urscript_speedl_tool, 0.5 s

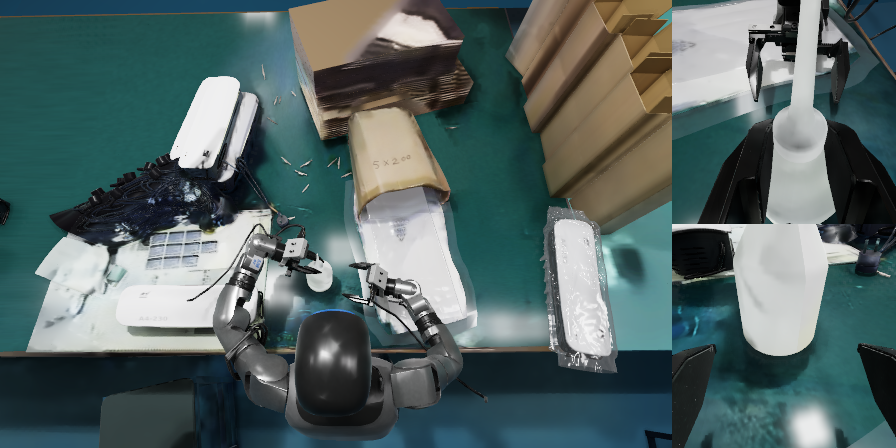R 24 945 260, -95 21 23, 24 2 97, 81. L -58 878 280, 88 44 -19, -20 -2 -98, 26. Camera 1007, -1 91 42, 100 1 0

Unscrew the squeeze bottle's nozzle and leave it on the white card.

speedl(in_tool([0.000, 0.000, 0.000, 0.00, 0.00, 0.00]), a=5) # right
rq_move(0) # right
speedl(in_tool([0.000, 0.000, 0.001, 0.00, 0.00, 0.00]), a=5) # left
rq_move(255) # left
